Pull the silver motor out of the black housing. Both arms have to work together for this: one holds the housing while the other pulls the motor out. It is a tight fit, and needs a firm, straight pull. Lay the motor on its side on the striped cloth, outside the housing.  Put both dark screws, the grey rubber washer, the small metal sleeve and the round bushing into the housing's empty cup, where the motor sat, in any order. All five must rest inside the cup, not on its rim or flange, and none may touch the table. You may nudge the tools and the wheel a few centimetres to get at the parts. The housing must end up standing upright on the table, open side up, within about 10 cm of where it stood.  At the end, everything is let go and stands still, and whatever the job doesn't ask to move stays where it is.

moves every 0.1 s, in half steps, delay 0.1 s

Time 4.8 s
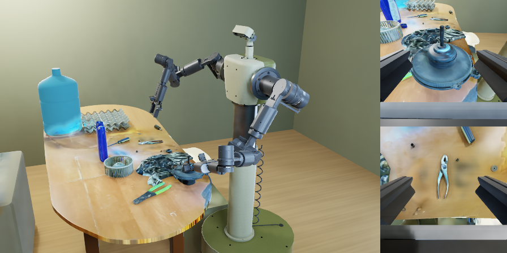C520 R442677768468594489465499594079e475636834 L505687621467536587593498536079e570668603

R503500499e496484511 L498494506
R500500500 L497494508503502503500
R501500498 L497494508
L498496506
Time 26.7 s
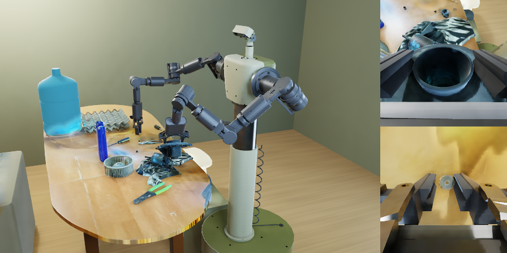C520 R413719806500600500526500597025e475633839 L479677663490577563599499517073e544649617

hold
R500504500
R500504500
R500504500
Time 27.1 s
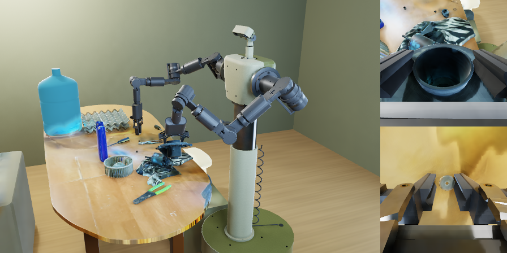C520 R413720806500600500526500596025e475634839 L479677663490577563599499517073e544649617

hold
R500500500
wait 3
R500502500500500500475
R500502500500500500475
R504506501500500500484
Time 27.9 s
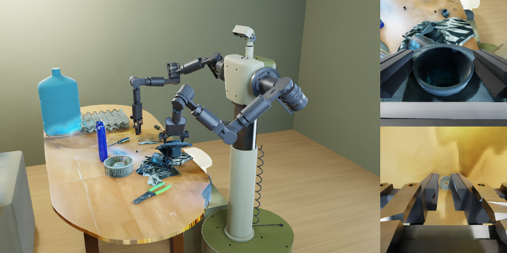C520 R413720806499600500526501597000e475634839 L479677663490577563599499517073e544649617

hold
R507504505
R501496503
R505486504
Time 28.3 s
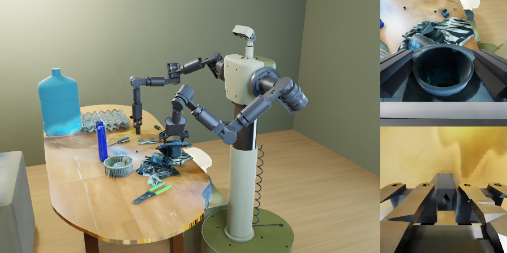C520 R413719806499600500526501597000e476633840 L479677663490577563599499517073e544649617

R509472505
R505456504487490500500
R500444500476480502500
R512432472471480503500
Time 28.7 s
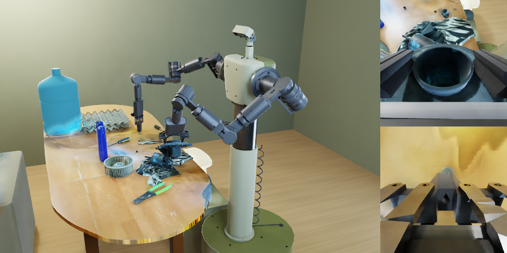C520 R415713806500600493520507598000e477632844 L479677663490577563599499517073e544649617

R527422444470478500500
R516454467483488500500
R502490494
hold
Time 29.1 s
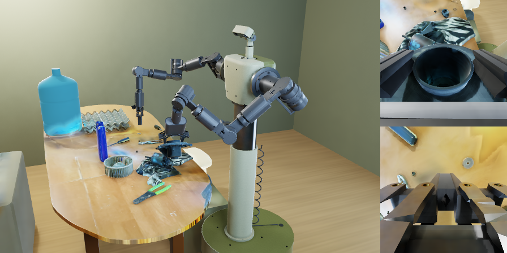C520 R418700799500597477508523597000e478629850 L479677663490577563599499517073e544649617

hold
hold
R500508506506498500526
R498514512511494500526
R498512512510494501523
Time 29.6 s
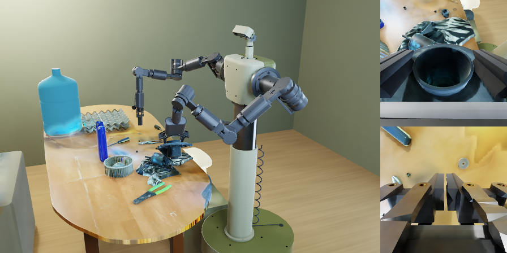C520 R418702801501598481508519598012e478629850 L479677663490577563599499517073e544649617

R499510510508496501506
R499512510508496501500
R499510508508496501500
R500508506506496500500
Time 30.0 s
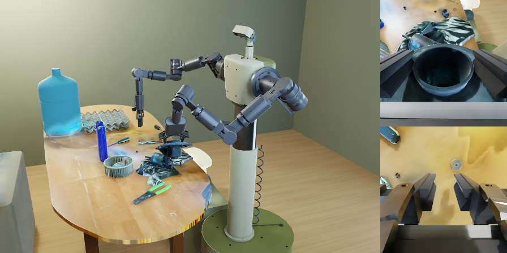C520 R418705803501599487504513599025e477629848 L479677663490577563599499517073e544649617

R499506504504496499500
R498506506504498499500
R498506506504498501500
R501506504504496501500
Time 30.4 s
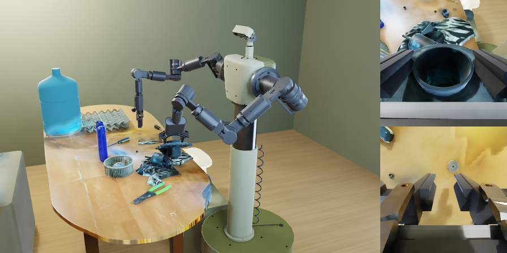C520 R417706805501600491502509600025e477629847 L479677663490577563599499517073e544649617

R501506504504498499500
R498506506504498499500
R499504504
R499504502504498501500
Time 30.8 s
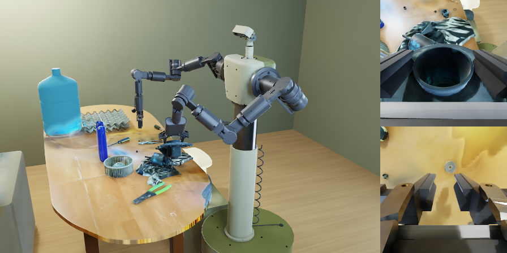C520 R417708805501600494500506600025e476629846 L479677663490577563599499517073e544649617

R501504504
R501504504
R499504502502498501500
R499504502504498499500
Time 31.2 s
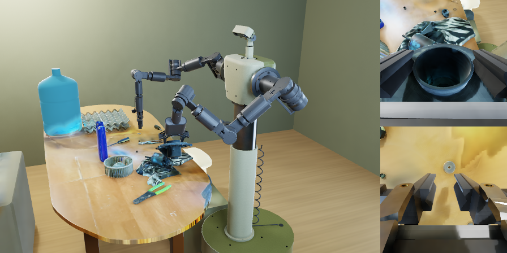C520 R417708806500600496499504600025e476630846 L479677663490577563599499517073e544649617

R499504502
R499502502502498501500
R499504504
R499504504504498501500
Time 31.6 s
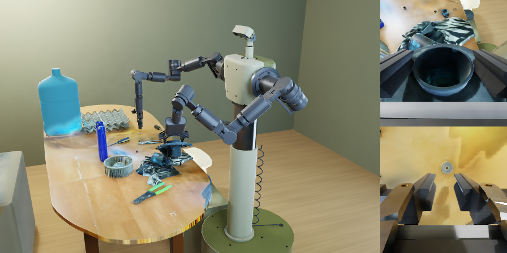C520 R417709807500600498498502600025e476630845 L479677663490577563599499517073e544649617

R501504504
hold
hold
hold
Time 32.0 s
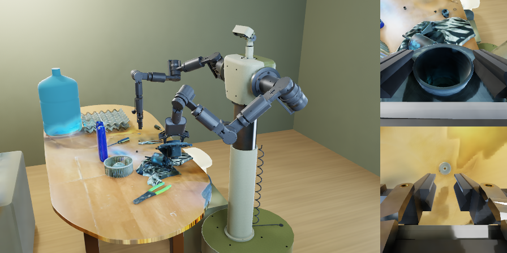C520 R417710807500600499497501600025e476630844 L479677663490577563599499517073e544649617

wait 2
R494520500e498506489
R484558498503500499500e497520473
R484566498e496522469
R494534500e498510487
R499506497
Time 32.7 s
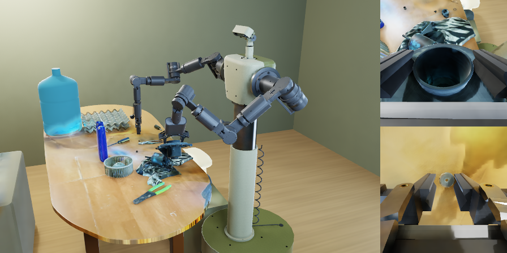C520 R414719807500600500497500600025e475633840 L479677663490577563599499517073e544649617

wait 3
R499502502
R501502504
R501502503
R499504502
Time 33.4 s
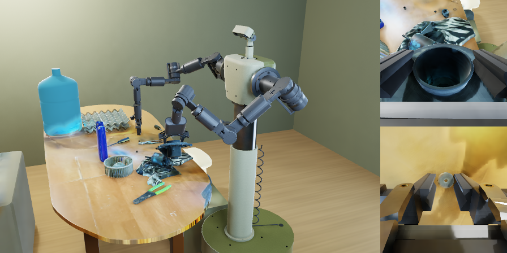C520 R414720807500600500497500600025e475633840 L479677663490577563599499517073e544649617

R498504499
R500504500
hold
R500504500
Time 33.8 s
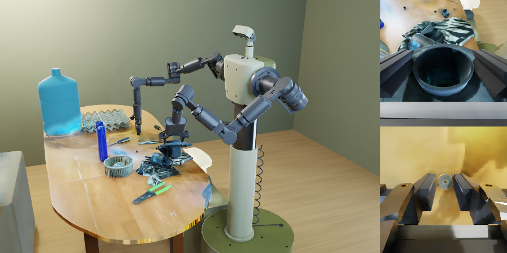C520 R414720807500600500497500600025e476633840 L479677663490577563599499517073e544649617

hold
R500502500
R500504500
R499504502
R500500500
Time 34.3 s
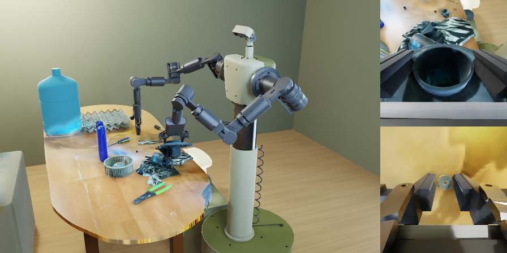C520 R414720807500600500497500600025e476633840 L479677663490577563599499517073e544649617

R500500500
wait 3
R500502500500500500475
R499502502500500500475
R499502504500500500484
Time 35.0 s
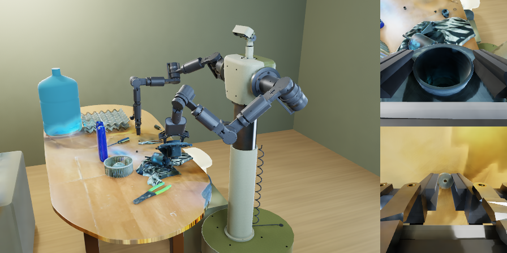C520 R414720806499600499496501600017e475633840 L479676663490577563599499517073e544649617

R501502503500500500484
R501502503502500501484
R501486503
R504472501
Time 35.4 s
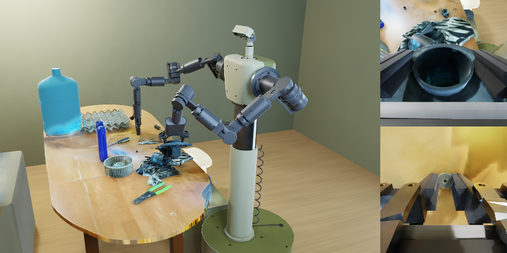C520 R414720806499600500496500600017e476633841 L479676663490577563599499517073e544649617

R503456499484496498490
R501444498469492497490
R514430473465494496490
R526422446465492496490
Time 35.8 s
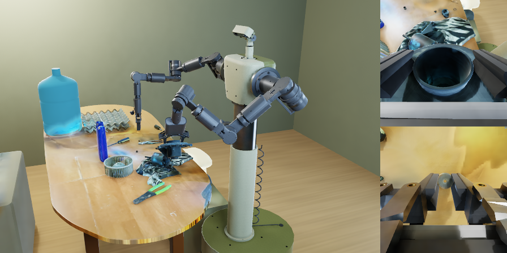C520 R415709806501599486493514599017e477630846 L479676663490577563599499517073e544649617

R514456467479494499490
R502490494
hold
hold
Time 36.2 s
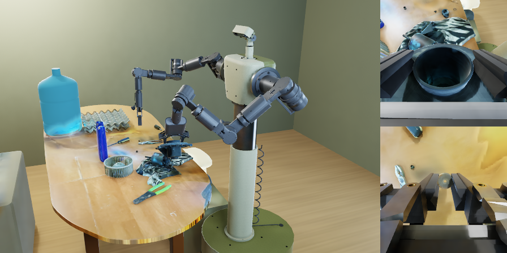C520 R418702799503596473490527596017e478629850 L479676663490577563599499517073e544649617

hold
R501502485e498502493
R503500446498498499490e490506475
R504496395494494500490e480510450
R509492344489492500490e474514425
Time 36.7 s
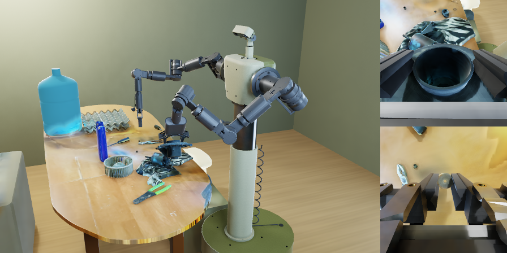C520 R419703792504596473489528596017e477630846 L479676663490577563599499517073e544649617

R521482306489490502490e471514403
R539468274489486502490e472508382
R558454255486482503490e478500367
R580442248486482503490e487492359
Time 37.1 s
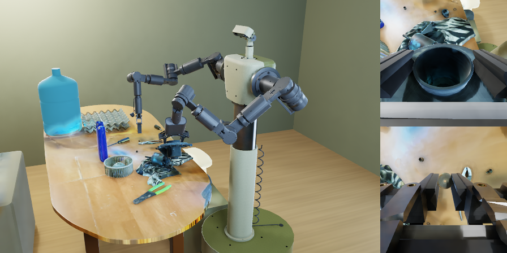C520 R425698749506593465482536592017e471632824 L479676663490577563599499517073e544649617

R600430256488482504490e498482357
R621420263487480508490e509476357
R636418287487480508490e520472367
R640422317489480507490e529468379
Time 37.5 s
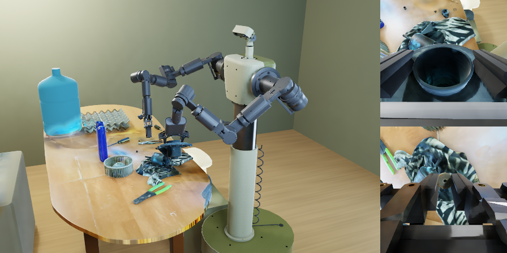C520 R447683698507590457469543585017e471628795 L479676663490577563599499517073e544649617

R636430347489484507490e534468393
R621440382492486506490e534472417
R591454418494488504490e529476438
R555472454495494502490e517488466
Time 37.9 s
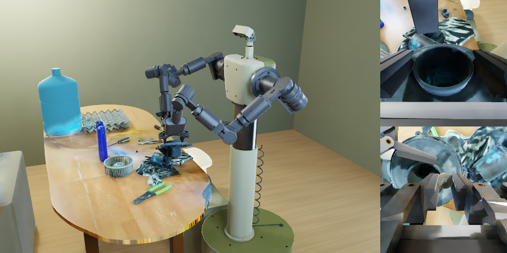C520 R474669668509587452458547577017e477622774 L479676663490577563599499517073e544649617

R521492484e506496489
R503500497
hold
hold
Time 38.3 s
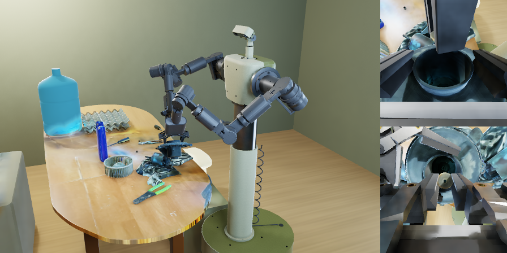C520 R478667665509586451456548576017e479621770 L479676663490577563599499517073e544649617

hold
R500508494
R502514488
R505518487
R505518487
R503518486
